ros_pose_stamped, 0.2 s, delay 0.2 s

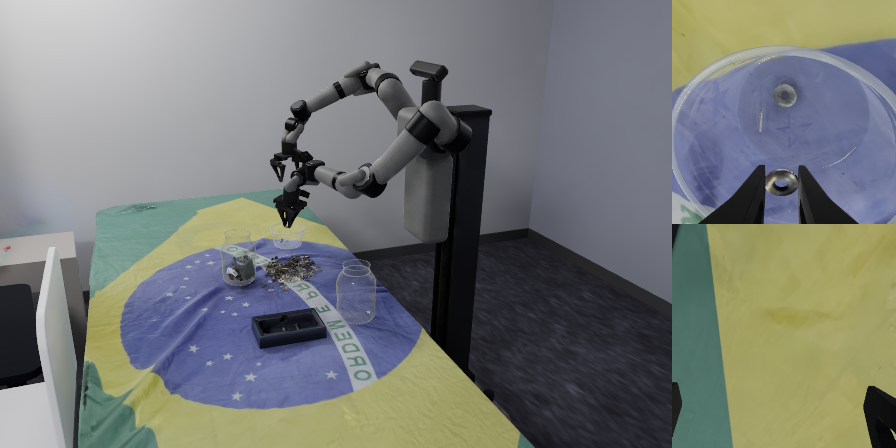R 306 -475 190, 0 -1 -100, 91 42 -1, 89. L 375 -276 77, 10 -13 -99, -70 70 -16, 15. Camera 918 1697 822, -32 -88 -34, -94 34 0
right_pose: {position: {x: 0.3056, y: -0.4746, z: 0.1902}, orientation: {x: 0.537, y: 0.844, z: -0.005, w: 0.000}}
right_gripper: {position: 0.0893}
left_pose: {position: {x: 0.3745, y: -0.2762, z: 0.0771}, orientation: {x: -0.381, y: 0.921, z: -0.077, w: 0.022}}
left_gripper: {position: 0.0155}

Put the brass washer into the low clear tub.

right_pose: {position: {x: 0.3054, y: -0.4745, z: 0.1900}, orientation: {x: 0.536, y: 0.844, z: -0.004, w: 0.000}}
left_pose: {position: {x: 0.3807, y: -0.2799, z: 0.0290}, orientation: {x: -0.378, y: 0.922, z: -0.076, w: 0.024}}
left_gripper: {position: 0.0112}
